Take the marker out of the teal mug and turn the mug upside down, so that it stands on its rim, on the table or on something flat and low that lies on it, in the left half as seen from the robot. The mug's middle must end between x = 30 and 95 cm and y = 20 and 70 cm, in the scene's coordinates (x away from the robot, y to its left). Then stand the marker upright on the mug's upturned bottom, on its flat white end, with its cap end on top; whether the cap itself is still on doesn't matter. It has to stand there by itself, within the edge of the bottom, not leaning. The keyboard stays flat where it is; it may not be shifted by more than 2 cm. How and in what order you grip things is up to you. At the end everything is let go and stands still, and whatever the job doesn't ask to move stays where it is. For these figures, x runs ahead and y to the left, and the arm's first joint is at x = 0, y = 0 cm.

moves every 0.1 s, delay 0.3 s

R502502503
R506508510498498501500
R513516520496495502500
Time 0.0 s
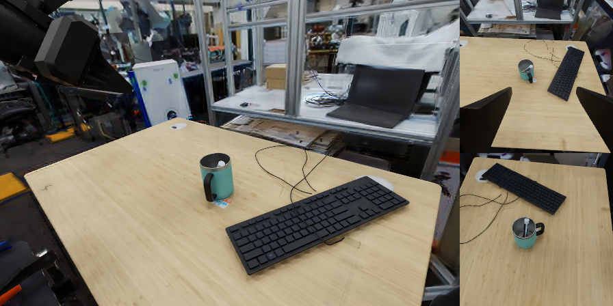C528 R460511334550566557576498435086

R519525529494493502500
R523534536493491503500
R524543539492490503500
R525552541492489504500
R525560540492488504500
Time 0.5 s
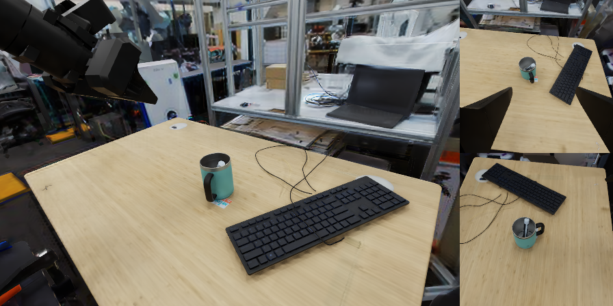C528 R467522345542572555582496443086

R523565538493488505500
R520568533494489505500
R516568528495489505500
R512563522496490504500
R509554515496492503500
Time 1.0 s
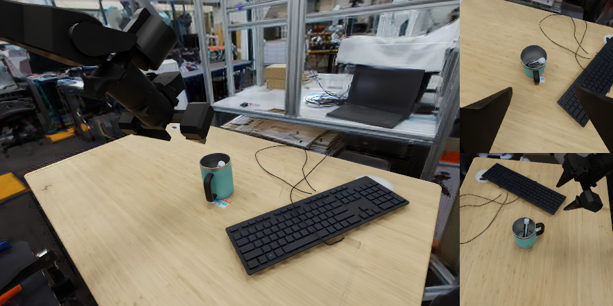C528 R476549362526581552591497459086

R505541510497494502500
R503524506499496501500
R501510503
hold
hold
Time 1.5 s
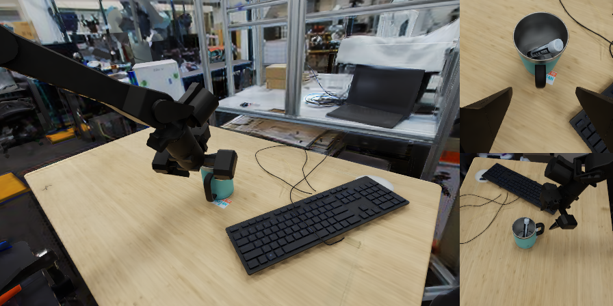C528 R480577371513586549596501472086

hold
hold
hold
hold
hold
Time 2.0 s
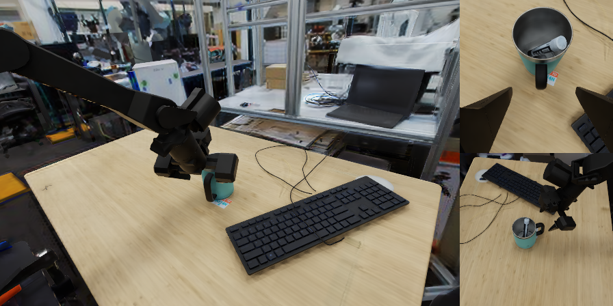C528 R480578371512586550596502473086

hold
hold
hold
hold
hold
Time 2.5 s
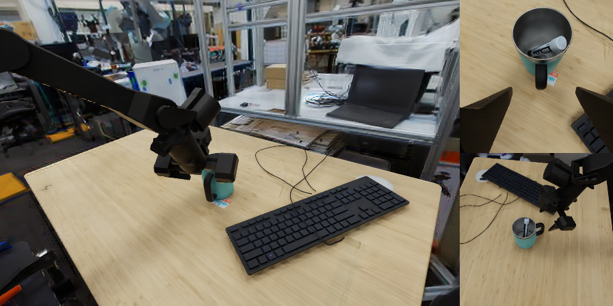C528 R480578371512586550596501473086

hold
hold
hold
hold
hold
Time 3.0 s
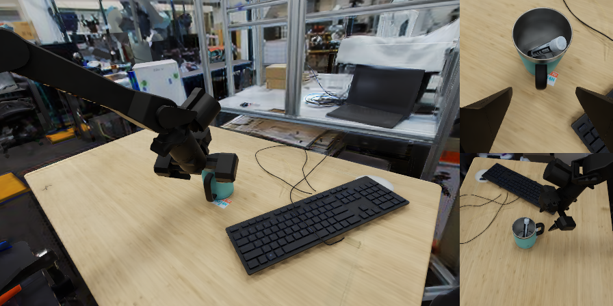C528 R480578371513586550596501473086

hold
hold
hold
hold
hold
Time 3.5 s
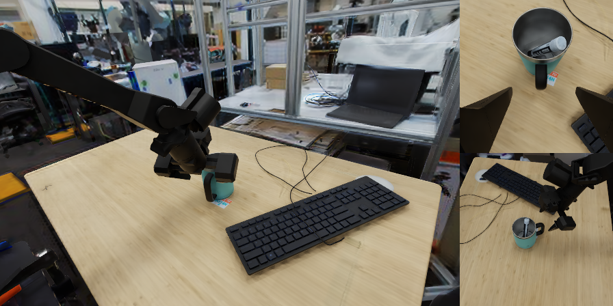C528 R480578371513586550596501473086

hold
R501501502500501500460
R501503504500501500460
R501505505501500499471
R500506505501500500492
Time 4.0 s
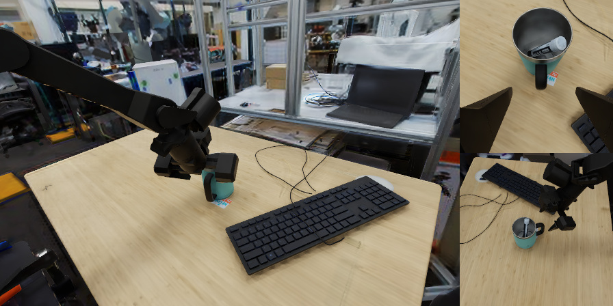C528 R480578371513586550596501473079

R500506505501500500510
R500503503
R500504503
R500504503500501500500
R500504503
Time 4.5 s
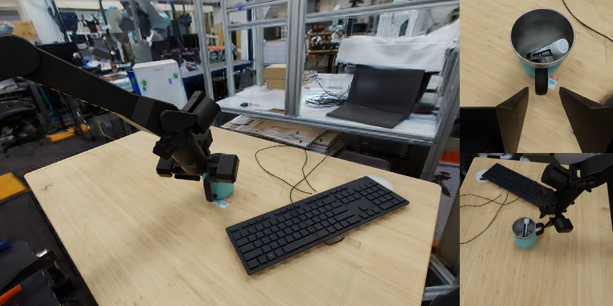C528 R481580374514585551596501473042

R499504503
R500504503500500499500
R501504502
R500504503
R499505503
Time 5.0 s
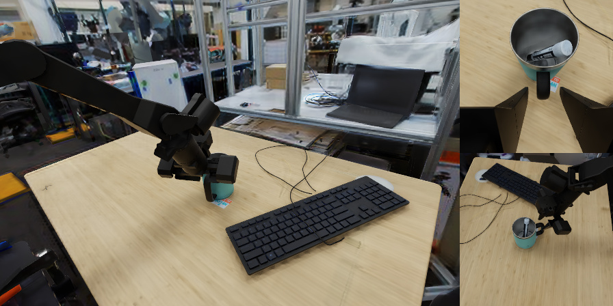C528 R481582375515585551596500472042

R500504503501501500500
R500503503
R500503503
R500504503
R500504503500500499500
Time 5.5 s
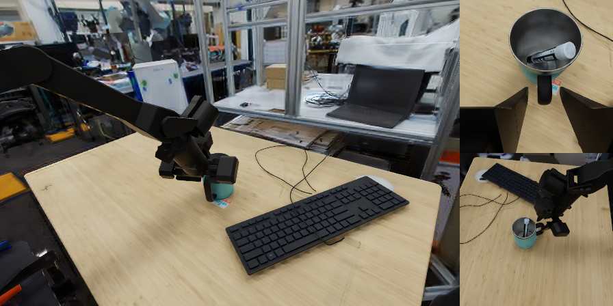C528 R481583377516584552596500472042

R500504501500500499460
R500502500500500500460
R499502499500500501472
R500500500500500500485
R499502499500500500485
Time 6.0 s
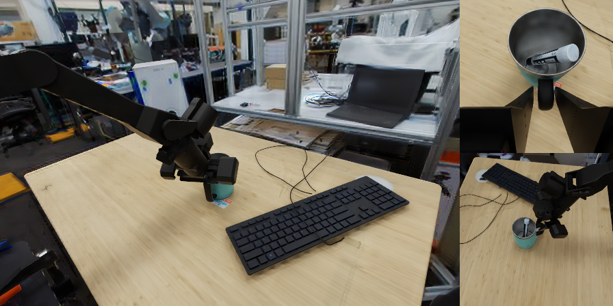C528 R481584378516583553596499472022

R499502499500500500485
hold
hold
hold
hold
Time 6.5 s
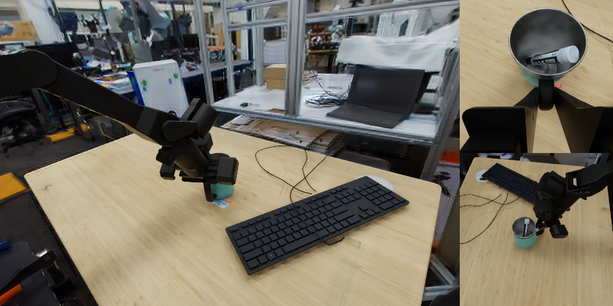C528 R481584378516583553596499472016

hold
R500496500
R500492500
R500490500
R501489501
R502491502
R502492503
R501496501
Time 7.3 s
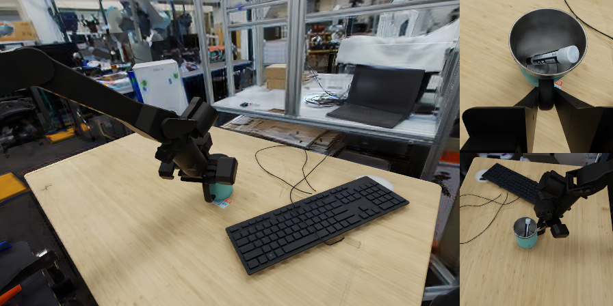C528 R480583377515584552596500472016

R501496502
R501496501
R501496502
R501497501
R501498501
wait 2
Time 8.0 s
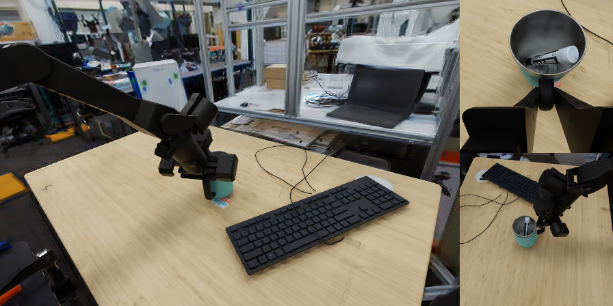C528 R481581378516584552596499472016

hold
R498501494499496500490
R494505479498487500490
R490506469499481499490
R491505472500483499490
R495502487500492500490
R498499498
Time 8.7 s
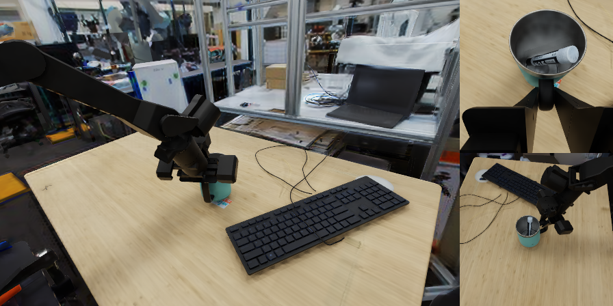C528 R480582373510584553598499482016

hold
hold
hold
hold
R500501501
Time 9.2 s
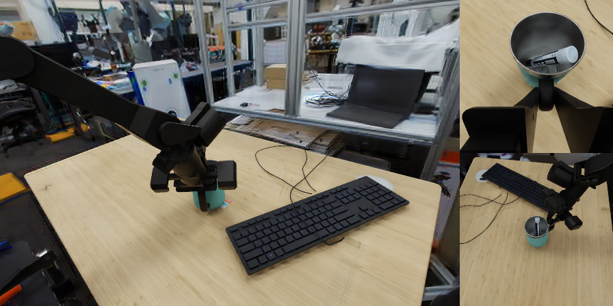C528 R478583368504584554600500493016

R499504501
R500504500
R500506499
R500506500
R499506499
R499507499
R499508499
R499508499
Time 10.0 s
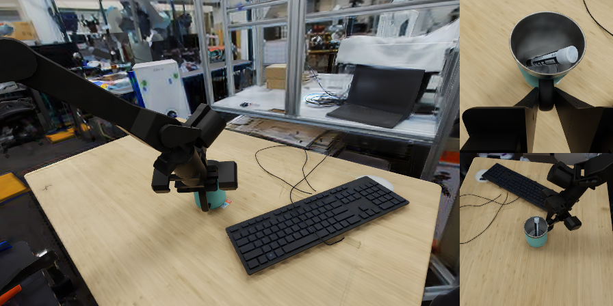C528 R478583368505583555600499493016

R500500500500500500490
R500500500
R500502499
R499503499
R499502500500500500519
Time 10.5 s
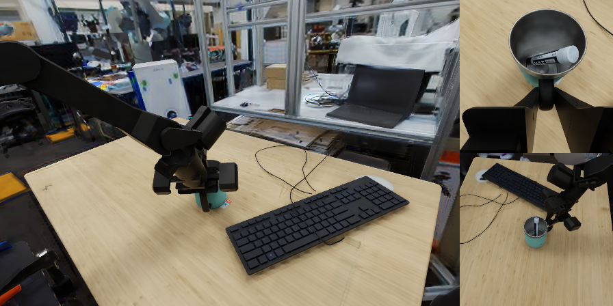C528 R478584369505583556600499493016

R500502500500500500519
R499503499499500501518
R499502499
R499502499
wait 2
R500493492500501500500
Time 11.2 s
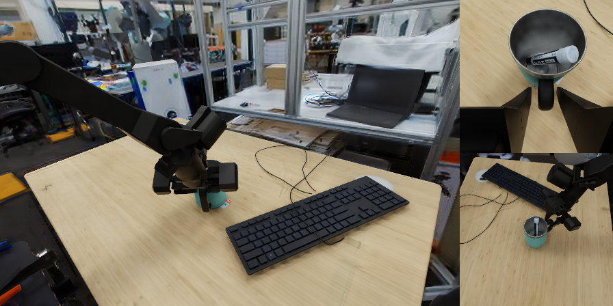C528 R478584369505583555600499493034

R499484485500502500500
R499478486498501498500
R498475493497498496500
R498478507495492492500
R497481518493488490500
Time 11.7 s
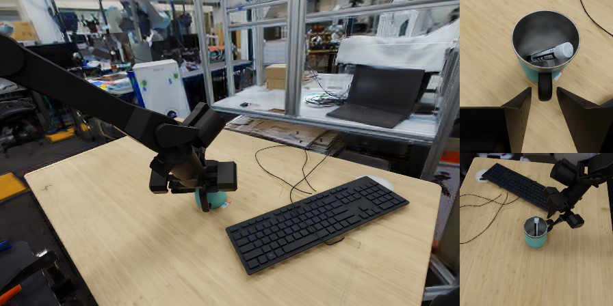C528 R478580365506583555600499491034

R497483523491487489500
R497484523491487489500
R499486519493489491500
R499489515494491493500
R500494508497495496500
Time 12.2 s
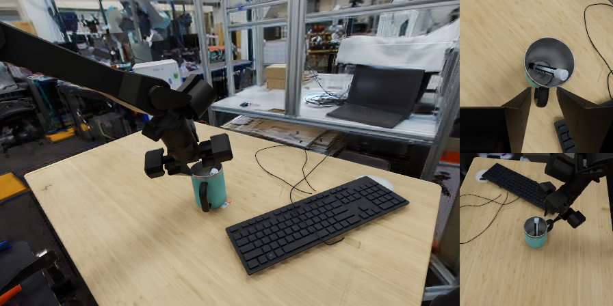C528 R477571372509588547598485509034

R500498502
hold
hold
hold
hold
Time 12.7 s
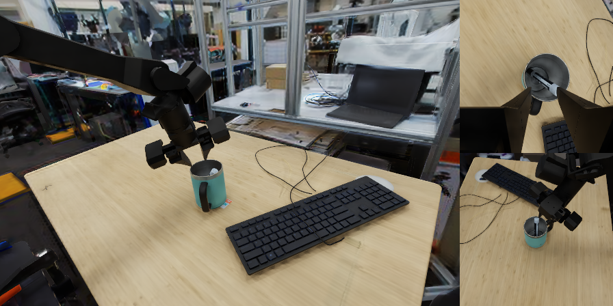C528 R476568377512590543595478521034

R499499501499499499500
R501501502496496495500
R501503504492490491500
R502505505488485486500
R501505505484482483500
R501504505482479482500
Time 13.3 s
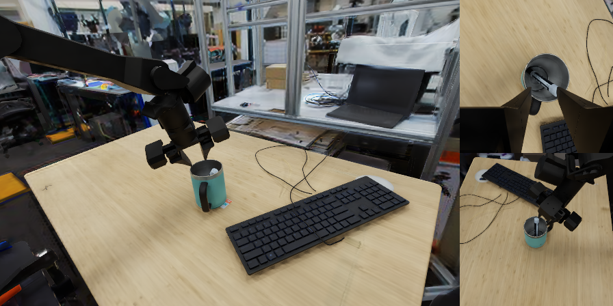C528 R476568378513590541593475525034

R501502505480477481500
R501500505479476481500
R501499504479477483500
R499498504480479485500
R498497503483482487500
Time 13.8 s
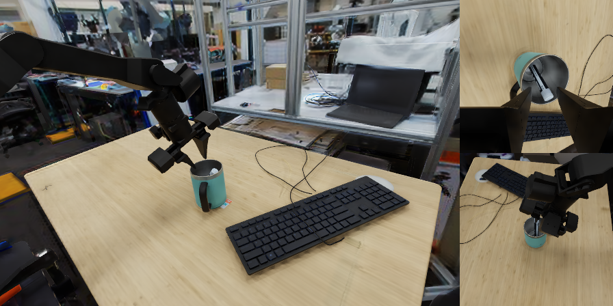C528 R476570381531593520563464569034

R499497502487487490500
R500498501492492495500
R500499500496497498500
hold
hold
